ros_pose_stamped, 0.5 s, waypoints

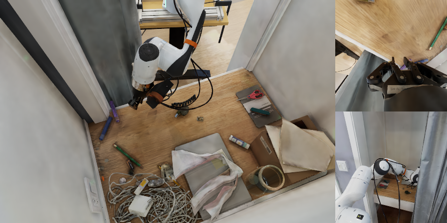R 693 -239 81, 3 -23 -97, 82 -55 16, 38. Camera 1199 -128 993, -45 2 -89, 6 100 0
pose: {position: {x: 0.6931, y: -0.2388, z: 0.0810}, orientation: {x: 0.880, y: 0.461, z: -0.041, w: 0.110}}
gripper: {position: 0.0383}

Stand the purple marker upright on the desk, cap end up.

pose: {position: {x: 0.7087, y: -0.3081, z: 0.0772}, orientation: {x: 0.955, y: 0.231, z: -0.058, w: 0.176}}
gripper: {position: 0.0351}
